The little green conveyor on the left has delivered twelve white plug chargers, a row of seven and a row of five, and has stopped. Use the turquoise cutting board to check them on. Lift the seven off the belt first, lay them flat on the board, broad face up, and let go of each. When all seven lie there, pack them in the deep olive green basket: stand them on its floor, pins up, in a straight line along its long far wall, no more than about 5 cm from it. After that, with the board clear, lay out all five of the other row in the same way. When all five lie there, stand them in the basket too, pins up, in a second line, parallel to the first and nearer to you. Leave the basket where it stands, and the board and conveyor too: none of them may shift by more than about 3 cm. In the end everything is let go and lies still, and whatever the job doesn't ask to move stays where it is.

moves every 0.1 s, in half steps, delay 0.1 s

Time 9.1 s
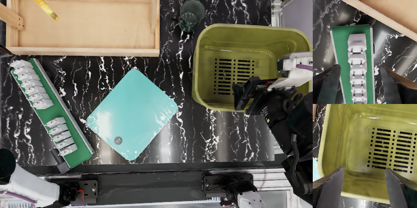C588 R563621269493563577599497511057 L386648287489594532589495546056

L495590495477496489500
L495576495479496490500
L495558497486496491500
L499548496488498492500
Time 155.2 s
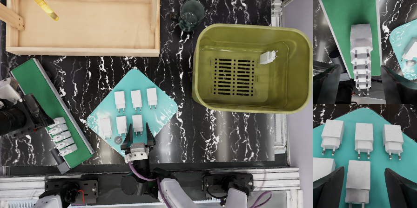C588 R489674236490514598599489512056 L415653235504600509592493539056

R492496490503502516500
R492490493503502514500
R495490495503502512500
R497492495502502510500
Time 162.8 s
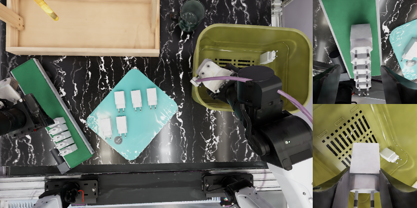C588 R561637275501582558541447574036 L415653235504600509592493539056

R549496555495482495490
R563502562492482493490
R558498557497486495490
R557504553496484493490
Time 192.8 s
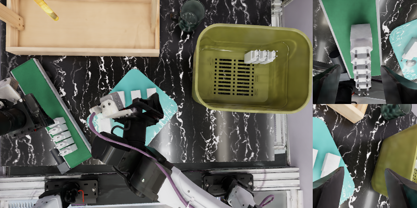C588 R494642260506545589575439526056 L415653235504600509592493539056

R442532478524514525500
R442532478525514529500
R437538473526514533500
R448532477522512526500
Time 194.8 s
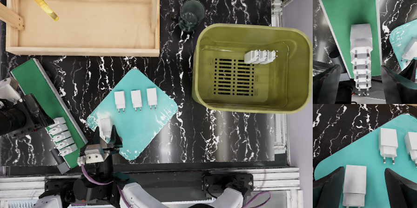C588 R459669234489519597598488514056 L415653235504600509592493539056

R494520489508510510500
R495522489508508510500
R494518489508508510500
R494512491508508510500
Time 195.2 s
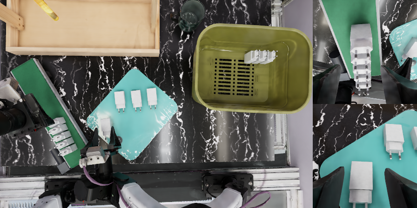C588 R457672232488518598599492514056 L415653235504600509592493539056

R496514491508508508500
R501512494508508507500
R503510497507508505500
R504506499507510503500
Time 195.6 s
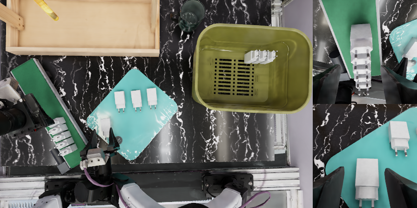C588 R456673231487517598599496514056 L415653235504600509592493539056

R508508500506510501500
R508510500506508499500
R508508500504508499500
R506506499504506499500
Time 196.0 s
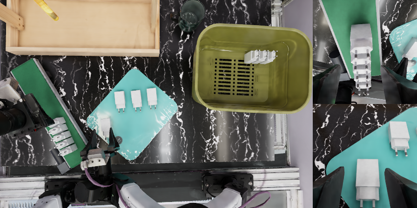C588 R457674231489515598599496512056 L415653235504600509592493539056

hold
hold
R496494501
R496494501
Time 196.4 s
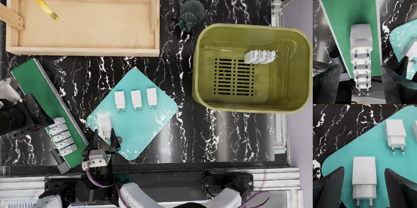C588 R458674231491514599599495510056 L415653235504600509592493539056

R496496501
hold
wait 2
R498518500502498500500
R498530502
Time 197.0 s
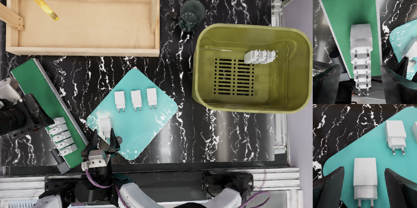C588 R457674231491514599599496510056 L415653235504600509592493539056

R500542502506498499500
R504544501505498497500
R508532500505498497500
R510526500
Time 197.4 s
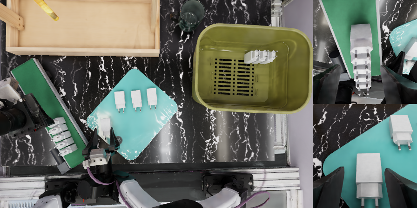C588 R456680231490512599599497511056 L415653235504600509592493539056

R510520498
R510524498
R510530498
R512532497
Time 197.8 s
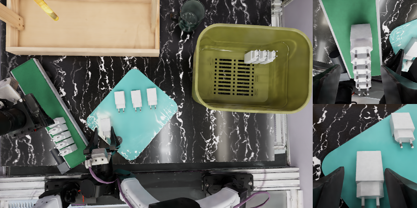C588 R456681231490510599599498510056 L415653235504600509592493539056

R512528497
R510520498
R510514498
R510512498
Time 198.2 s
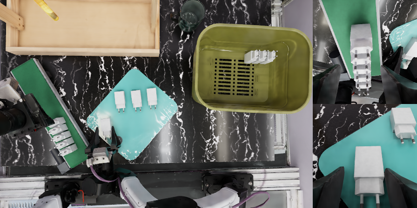C588 R456683231490510599599498510056 L415653235504600509592493539056

R510512498
R510512498499500494500
R510512498
R510512498
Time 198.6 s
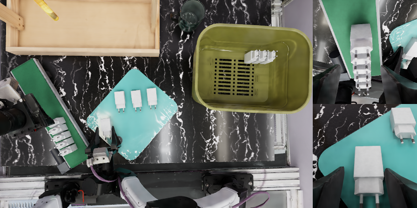C588 R457683231490510599599498510056 L415653235504600509592493539056

R508508498
R504506499
hold
hold
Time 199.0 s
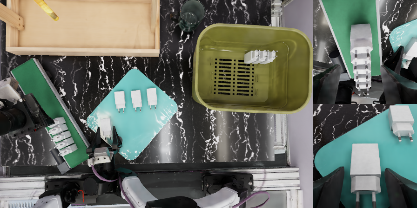C588 R457684231490511599599497510056 L415653235504600509592493539056

R500502498500498498471
R500502498499498496471
R500502498499498496479
R500502500499498496493
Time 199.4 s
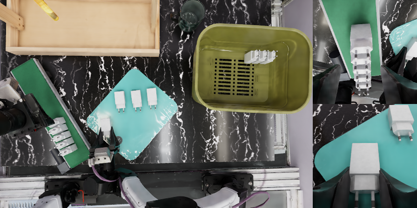C588 R457684231490511599599497510036 L415653235504600509592493539056

R500502500499498496492
R500502500499498496492
R500470500
R500438500
R527404519497500486490
R549372538496502482490
R572350556491502477490
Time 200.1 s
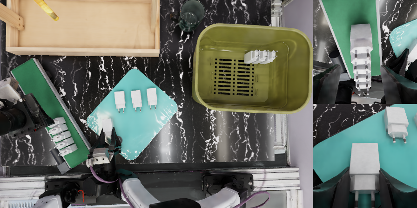C588 R461680231490514599598485512036 L415653235504600509592493539056

R550374552494504489490
R565390561490504482490
R576410559484500473490
R600412562479496462490
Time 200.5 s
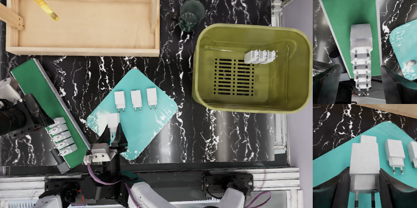C588 R470665238493520598596473512036 L415653235504600509592493539056

R614390569475496462490
R616382569472496465490
R614390563469492464490
R613400559467488462490
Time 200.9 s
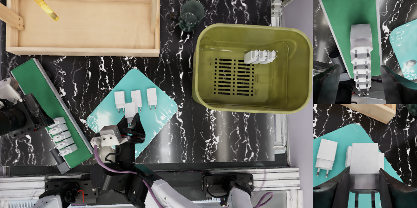C588 R489652249500535594588455517036 L415653235504600509592493539056

R596408553470486468490
R582412545474486475490
R568414540478486482490
R545428529486488491490
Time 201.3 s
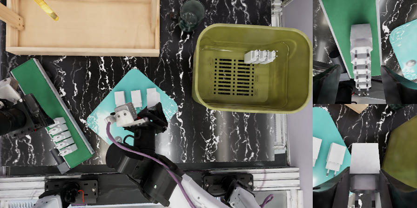C588 R504644256504550586576442530036 L415653235504600509592493539056

R546426533486486493490
R551422536489486494490
R560412542487484495490
R549414538494488501490
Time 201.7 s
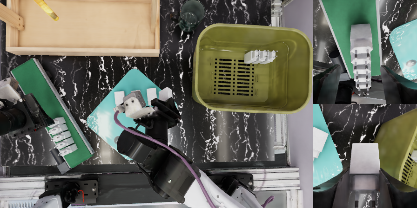C588 R513641260506561579567438542036 L415653235504600509592493539056

R549416538494486501490
R551422538494482499490
R561420544491482496490
R552424540496486501490
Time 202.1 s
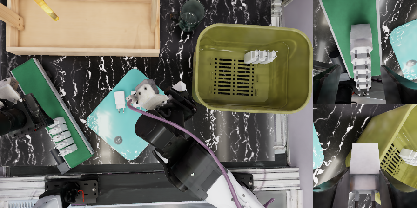C588 R523637264507568573560439552036 L415653235504600509592493539056

R552424540496482501490
R554434539494480499490
R568434547491478498490
R555438543498482500490
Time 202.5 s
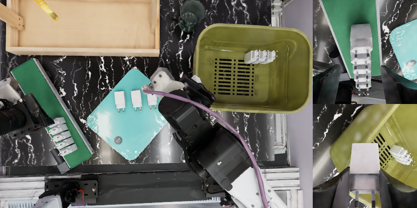C588 R534632268506575566553442562036 L415653235504600509592493539056

R552458542496480501490
R550480542492478500490
R563488552487478499490
R551484554494484501490
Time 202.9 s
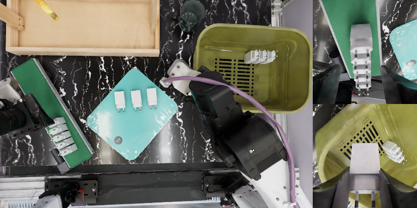C588 R544632271505581558545447571036 L415653235504600509592493539056

R545496556494480499490
R542508552492478500490
R554516558487476499490
R547506555494482501490
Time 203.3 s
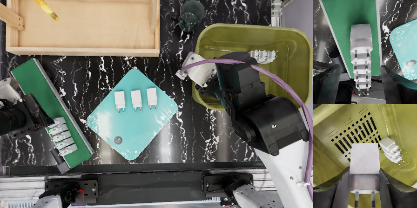C588 R553636275504588548538454580036 L415653235504600509592493539056

R547510555494480501490
R542514552494478501490
R552520558492476500490
R547514555496482501490
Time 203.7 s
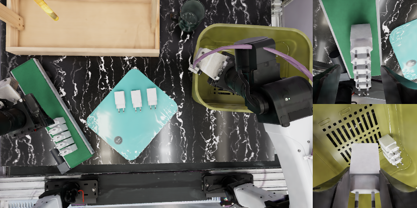C588 R562642279503592538530462588036 L415653235504600509592493539056

R547520553494480499490
R546522551494476499490
R553528556491474498490
R548524551496480499490
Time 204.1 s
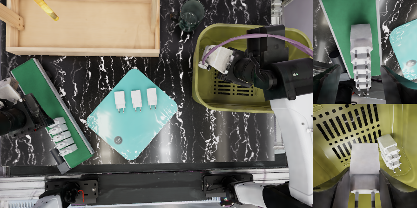C588 R570650283503596528521472594036 L415653235504600509592493539056

R548530549495482497490
R544532550495480497490
R551538556495478495490
R546532551497484497490
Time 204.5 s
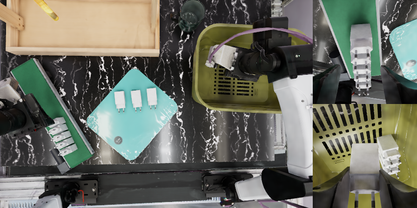C588 R577658287504598519511480597036 L415653235504600509592493539056

R544540550496486493490
R536540551498488490490
R535542556501488487490
R538542551501490487490
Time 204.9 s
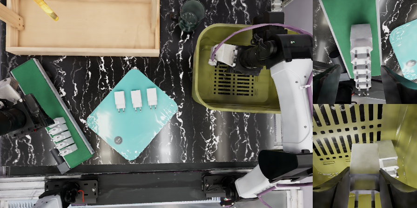C588 R581667291506599512504488599036 L415653235504600509592493539056

R534522542506496490490
R527510547511498494490
R521504551514500497490
R517506551514502499490
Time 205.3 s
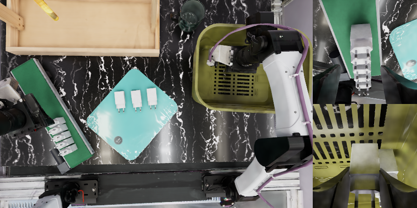C588 R584673292510599508500492600036 L415653235504600509592493539056

R516512546512502499490
R515510542510504500490
R515504542512504499490
R515496542514504499490
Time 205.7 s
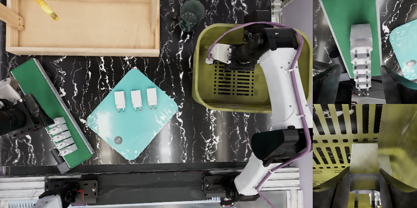C588 R584677295510599507500493600036 L415653235504600509592493539056

R516498533512504499490
R516500535512504499490
R516502537512504499490
R516498535512504499490
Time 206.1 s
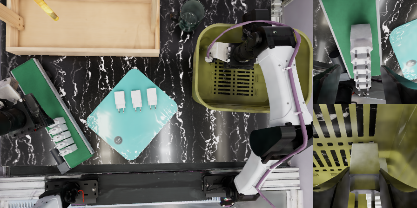C588 R584678296510599507500493600036 L415653235504600509592493539056

R517494531512504499490
R517492529512504499490
R517492529512504499490
R517492529512504499490
R517492529512504499490
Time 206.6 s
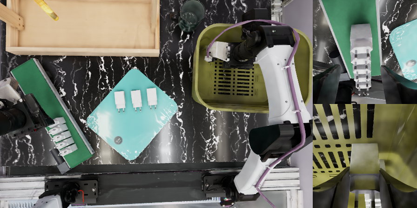C588 R584678297510599507500493600036 L415653235504600509592493539056

R514492526512504499490
R510494518510502500490
R503494514508500500490
R498496509
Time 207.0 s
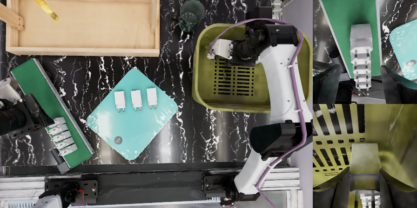C588 R586678299510599511502489599036 L415653235504600509592493539056

R497496503
R498496498
R497496497
R497498495
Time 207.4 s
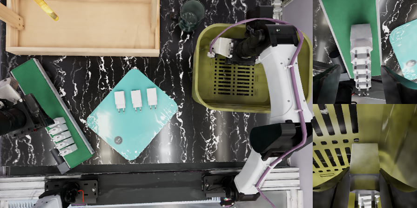C588 R586678300510599512501488599036 L415653235504600509592493539056

R497496495
R497496495
R497496497
R497496497
R499496496
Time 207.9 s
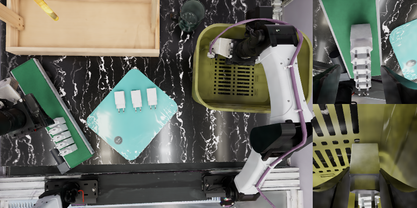C588 R586678300510599512501488599036 L415653235504600509592493539056

R499496496
R499496496
R500496498
R500496498
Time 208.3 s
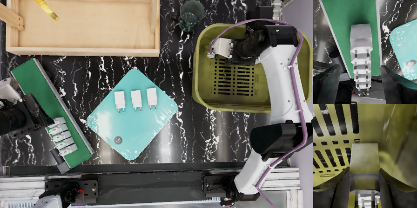C588 R586678300510599512501488599036 L415653235504600509592493539056

R500496498
R500496498
R500496500
R500498500
R500498500500500500517
R500498500500500500517
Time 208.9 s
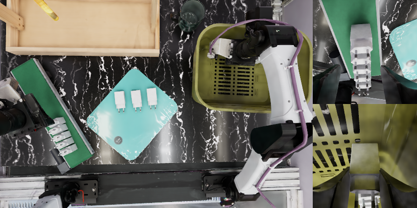C588 R586678300510599512501488599037 L415653235504600509592493539056

R500498500500500500514
hold
hold
hold
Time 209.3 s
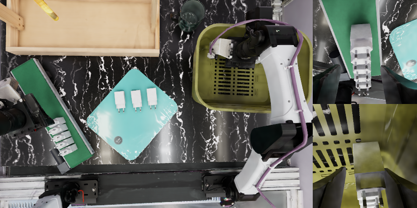C588 R586678299510599512501488599052 L415653235504600509592493539056

hold
R498480502504500499500
R498462502508500500500
R499420504518500500500
R501384504527502500500
R486364501534506505500
R471366498539510510500
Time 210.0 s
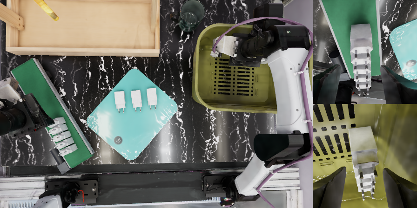C588 R586663300510597523501477597052 L415653235504600509592493539056

R449386491539516518505
R426406492540520524505
R403420497544522531500
R390426502547522535500
